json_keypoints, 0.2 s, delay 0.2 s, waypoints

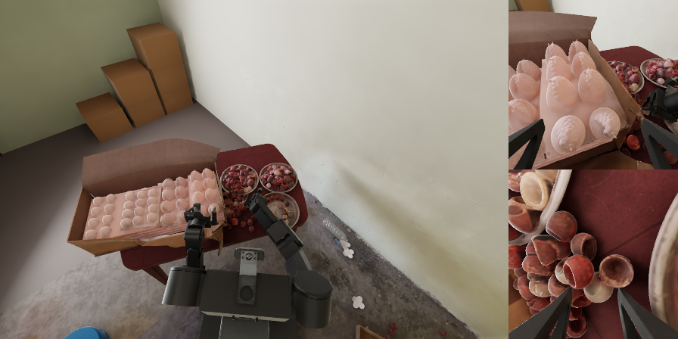R 540 43 34, 27 33 -90, -28 -87 -40, 47. L 364 247 284, 93 2 -36, 3 -100 1, 99. Camera -110 -20 1204, 63 4 -78, 7 -100 1
{"right": {"points": [507.6, 3.5, 142.0, 549.7, 72.5, 47.2, 530.7, 14.0, 20.0]}, "left": {"points": [252.4, 244.8, 327.0, 365.8, 187.8, 284.2, 362.8, 306.9, 283.3]}}

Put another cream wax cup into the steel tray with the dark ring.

{"right": {"points": [510.3, 4.8, 139.4, 552.0, 73.7, 44.1, 533.4, 13.8, 17.1]}}
